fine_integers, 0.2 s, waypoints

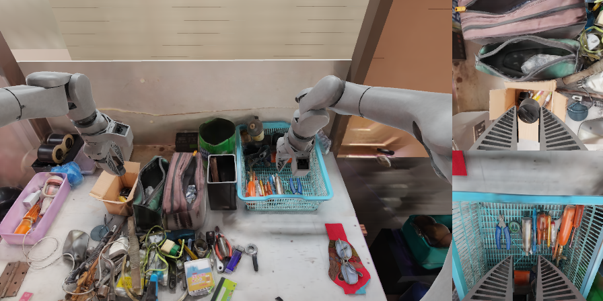R 662 -217 169, 34 0 -94, 0 100 0, 34. L 628 330 213, 20 -2 -98, -97 13 -20, 32. Camera -16 -8 883, 73 -1 -68, -1 -100 0
66154,-21728,16870,-13,27957,-15,3418,62833,32994,21329,-19726,22558,-2287,3234

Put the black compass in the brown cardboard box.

66157,-21742,16867,-16,27951,-10,3610,63505,34375,20906,-19679,22525,-2341,1840
